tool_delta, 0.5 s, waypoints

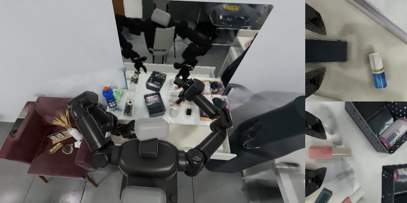R 214 1070 719, -31 94 14, 41 0 91, 64. L -126 1230 477, 47 87 17, 33 1 -94, 72. Camera 1129, 1 84 55, 100 -1 0

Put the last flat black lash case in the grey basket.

R500500500500500500499 L487500530500500500501
